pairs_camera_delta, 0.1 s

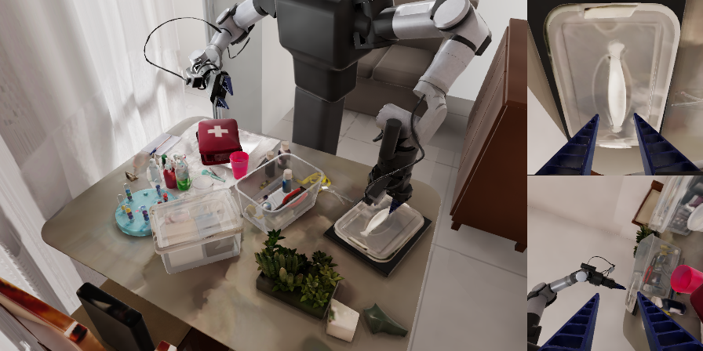R -118 -252 1211, 35 59 -73, -32 81 50, 50. L 343 91 1037, -1 77 64, -71 -46 54, 46. Camera 818, 1 -77 -64

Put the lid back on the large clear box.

R: position x=+0 y=+0 z=+0 grip=+1 | L: position x=+1 y=+8 z=+7 rotation rx=+0.0 ry=+0.2 rz=+0.0 grip=+1
